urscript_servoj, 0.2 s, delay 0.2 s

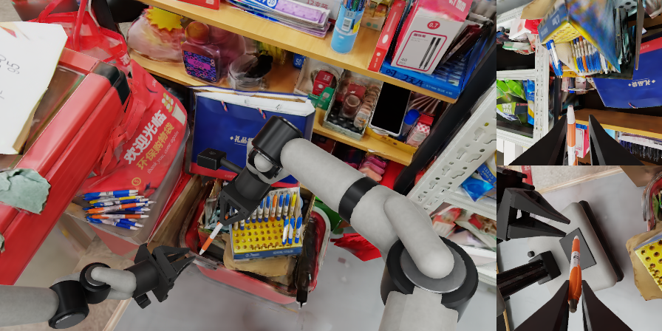R joints -77 33 -77 -81 59 59 -57, 409 -52 201, -33 46 -83, 74 -42 -53, 10. L joints -69 44 -116 -100 -118 28 -12, 360 28 116, 54 -70 -47, 79 61 -1, 18. Camera 101 -82 970, 49 -1 -87, 1 -100 2
servoj([-1.3511, 0.5702, -1.3355, -1.4060, 1.0307, 1.0268, -1.0027]) # right
rq_move(227) # right
servoj([-1.1990, 0.7637, -2.0271, -1.7528, -2.0675, 0.4892, -0.2068]) # left
rq_move(203) # left

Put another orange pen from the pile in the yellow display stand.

servoj([-1.3799, 0.5397, -1.3784, -1.3526, 0.8528, 0.9328, -1.1582]) # right
rq_move(243) # right
servoj([-1.1464, 0.8592, -1.9684, -1.8955, -1.7579, 0.4980, -0.3766]) # left
rq_move(197) # left
